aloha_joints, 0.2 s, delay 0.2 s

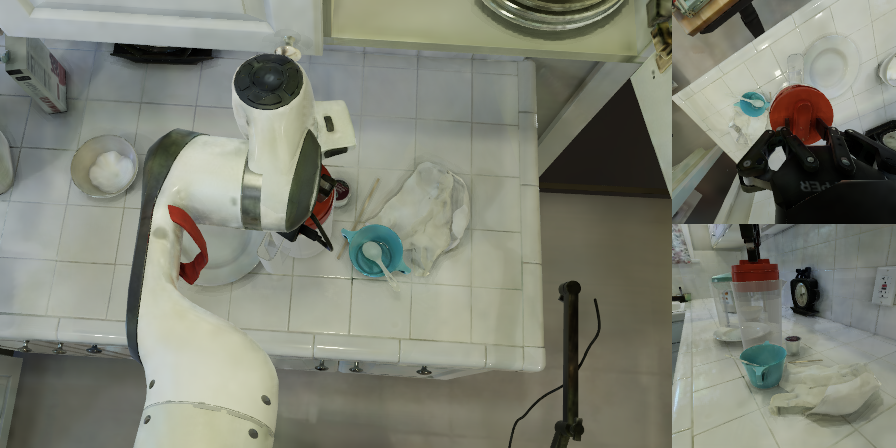R joints -7 -4 1 -113 -1 112 25, 547 -54 473, 3 -2 -100, 50 86 0, 51. Camera 229 -123 1378, 27 0 -96, 2 -100 0
[-0.116, -0.068, 0.019, -1.974, -0.013, 1.951, 0.432, 0.58]

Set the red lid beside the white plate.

[-0.115, -0.068, 0.020, -1.973, -0.013, 1.950, 0.435, 0.54]
